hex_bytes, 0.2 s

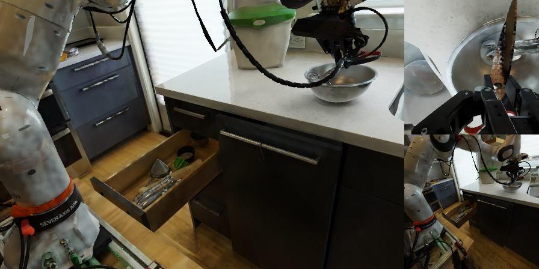R 361 273 750, 30 93 22, -56 -2 83, 23. Camera 399, -7 52 85, 99 14 0

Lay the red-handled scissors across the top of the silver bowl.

7E37BD81882C7E985DFFD
